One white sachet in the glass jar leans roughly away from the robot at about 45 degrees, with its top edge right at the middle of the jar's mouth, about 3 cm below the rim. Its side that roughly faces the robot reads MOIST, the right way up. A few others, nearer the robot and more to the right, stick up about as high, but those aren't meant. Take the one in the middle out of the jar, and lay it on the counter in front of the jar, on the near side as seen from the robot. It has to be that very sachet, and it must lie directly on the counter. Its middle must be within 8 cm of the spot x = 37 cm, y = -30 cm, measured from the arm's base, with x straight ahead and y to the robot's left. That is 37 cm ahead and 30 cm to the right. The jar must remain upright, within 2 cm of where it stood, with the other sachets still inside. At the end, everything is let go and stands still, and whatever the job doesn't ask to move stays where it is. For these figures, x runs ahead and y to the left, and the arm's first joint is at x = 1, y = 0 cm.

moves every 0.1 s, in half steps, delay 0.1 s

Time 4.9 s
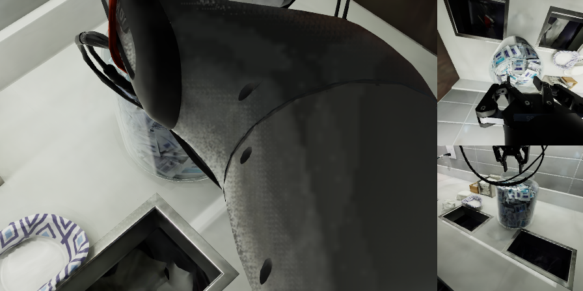C559 R492641379480596520438503422066e523571247

R500492507
R502492506
R502494506
R502498506
hold
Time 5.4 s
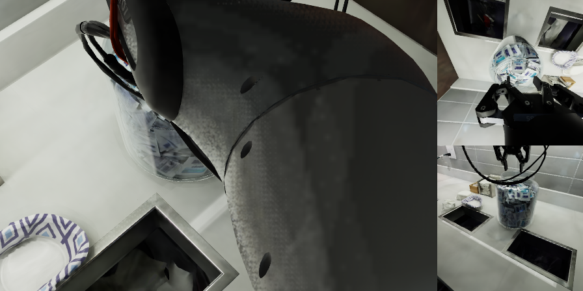C559 R493640379479596518439502421066e523572248

hold
hold
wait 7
R496514505497500499500
R492528510
R487546516494502494500
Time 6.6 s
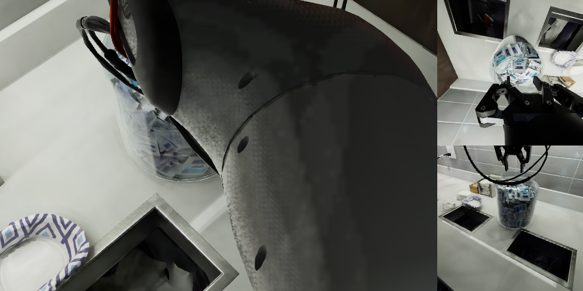C559 R492641380479596518439501421066e522573249

R483556521493502493500
R483548518494502494500
R484544516492502491500
R485538510489502491500
R488526508492502491500
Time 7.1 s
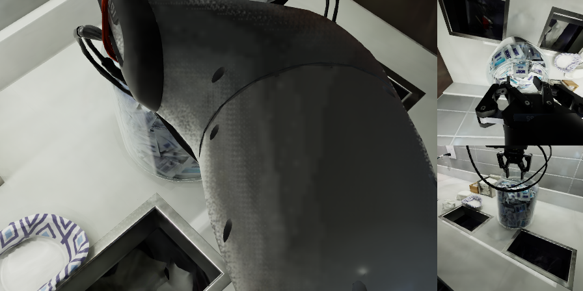C559 R491649381482597513440500420066e520577253

R493518507489504488500
R497514507487506484500
R500506507485506481500
R503502512484506479500
R506502516485506481500
